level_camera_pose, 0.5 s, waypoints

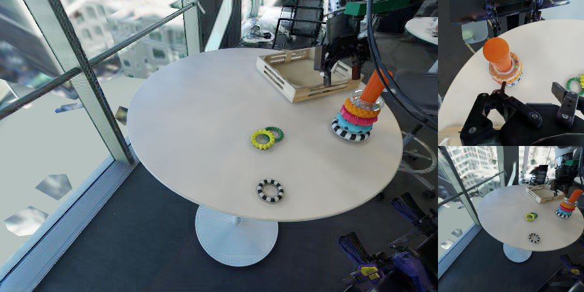R 337 298 518, 19 87 -45, -95 5 -30, 88. Camera 443, 0 73 69, 100 -1 0
R584575380519587455405505470088

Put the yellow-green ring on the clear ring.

R550584373512599494403510479088
